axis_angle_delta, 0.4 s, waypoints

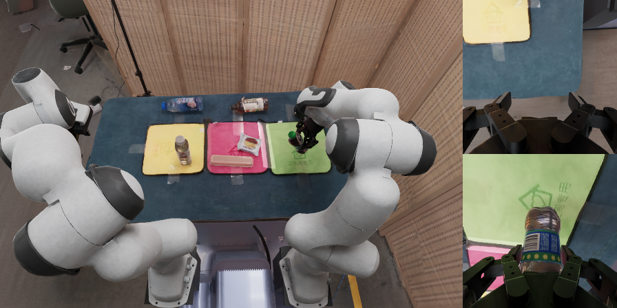R 486 -261 124, -11 35 -93, -97 -23 3, 57. L 342 553 312, -1 1 -100, -100 1 1, 85. Camera -183 23 1161, 50 1 -86, 1 -100 0

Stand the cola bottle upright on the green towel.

right position: 8.8 -1.9 0.1; rotation: 0.99 0.16 0.00 22.7; gripper: 1.8
left position: 0.0 0.0 0.0
